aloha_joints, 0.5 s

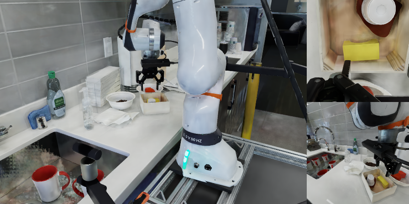R joints 7 14 -45 -136 19 145 -8, 395 -321 93, 2 0 -100, 72 69 2, 76. Camera -239 672 526, 48 -78 -39, -85 -52 0
[0.117, 0.240, -0.787, -2.375, 0.330, 2.539, -0.136, 0.86]

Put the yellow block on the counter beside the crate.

[0.084, 0.269, -0.779, -2.362, 0.336, 2.524, -0.191, 0.86]
